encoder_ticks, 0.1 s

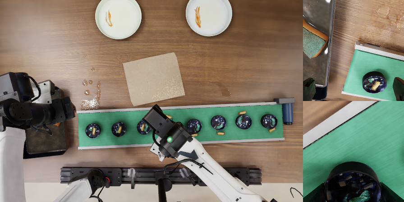R joints 48 100 61 -52 0 -104, 193 -32 42, -1 -1 -100, 47 88 -2, 56. L joints 18 91 72 -73 -1 1, 256 333 137, -1 -1 -100, 31 -95 0, 82. Camera 288 32 749, 1 0 -100, 0 -100 0
2599,3187,2744,1457,2051,865,56,2252,3082,2871,1220,2041,2055,82

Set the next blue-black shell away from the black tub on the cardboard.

2600,3167,2766,1435,2051,866,45,2252,3081,2871,1220,2041,2055,83
